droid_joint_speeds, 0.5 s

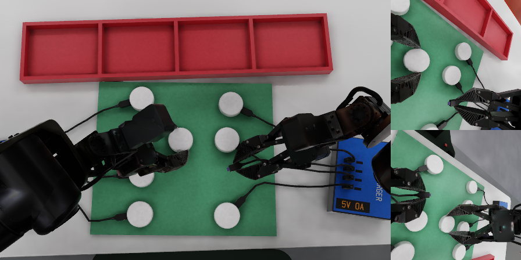R joints -46 -43 63 -78 -17 -4 68, 406 -88 51, -22 70 -67, 95 30 0, 12. L joints -41 39 -59 -104 33 51 -20, 458 31 21, 27 -56 -79, -90 -43 0, 48. Camera 298 4 842, 21 -1 -98, 1 -100 1

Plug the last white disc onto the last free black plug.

[0.00, 0.00, 0.00, 0.00, 0.00, 0.00, 0.00, 1.00, -0.05, 0.03, 0.00, -0.09, 0.02, 0.07, -0.06, 0.64]
